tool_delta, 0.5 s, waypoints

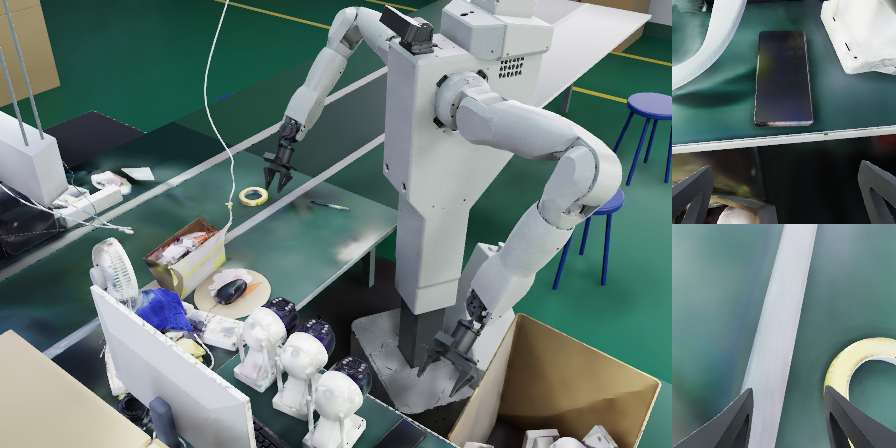R -222 1237 2034, -30 74 -61, -90 1 44, 44. L 237 1206 1098, -54 60 -59, -74 0 68, 89. Camera 1298, 0 56 83, 100 0 0

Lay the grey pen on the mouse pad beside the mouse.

R491467488529499467501 L500500500500500500501
